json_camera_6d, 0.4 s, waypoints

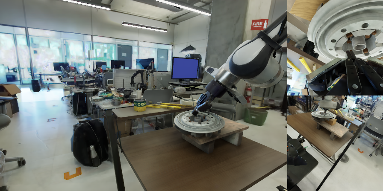R 235 78 640, -49 77 40, -27 31 -91, 3. Camera 358, 2 -98 -20
{"arm": {"position": [0.235, 0.078, 0.640], "rotation": [0.828, 0.559, -0.052, -0.266, 0.310, -0.913], "gripper": 0.003}}

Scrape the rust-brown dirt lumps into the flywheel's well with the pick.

{"arm": {"position": [0.238, 0.075, 0.637], "rotation": [0.832, 0.552, -0.059, -0.271, 0.310, -0.911], "gripper": 0.000}}
